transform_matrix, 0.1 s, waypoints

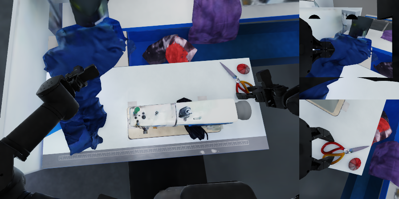R 441 -438 11, 32 12 -94, 36 -93 0, 68. L 598 434 134, 66 17 -73, -66 -34 -67, 0. Camera 240 121 948, 21 -3 -98, -8 -100 1
right matrix: 0.877 0.360 0.318 0.441 0.339 -0.933 0.121 -0.438 0.340 0.002 -0.940 0.011; gripper: 0.068
left matrix: 0.362 -0.661 0.657 0.598 -0.926 -0.335 0.174 0.434 0.105 -0.671 -0.734 0.134; gripper: 0.000

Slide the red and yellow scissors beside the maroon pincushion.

right matrix: 0.875 0.368 0.314 0.442 0.348 -0.930 0.120 -0.438 0.337 0.004 -0.942 0.012; gripper: 0.081
left matrix: 0.362 -0.660 0.658 0.598 -0.926 -0.335 0.173 0.434 0.107 -0.672 -0.733 0.134; gripper: 0.001
